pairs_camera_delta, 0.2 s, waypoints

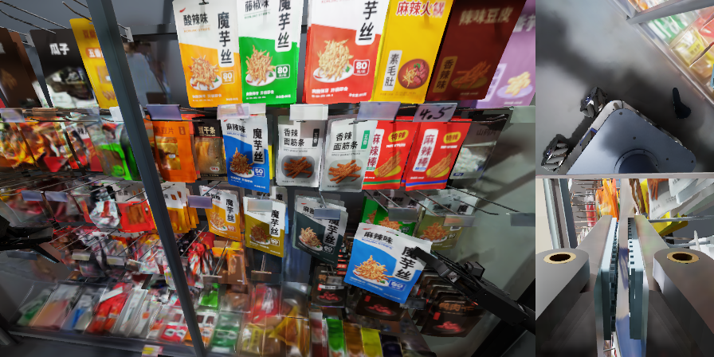R 408 197 459, -82 -53 22, 37 -20 91, 4. L -490 194 345, 2 77 63, 77 -41 49, 84. Base. Camera 502, -1 -93 -38

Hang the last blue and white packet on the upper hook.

R: position x=-68 y=-21 z=+0 rotation rx=-0.3 ry=-4.9 rz=-2.1 grip=-3 | L: position x=+0 y=+0 z=+0 rotation rx=-0.1 ry=+0.0 rz=+0.0
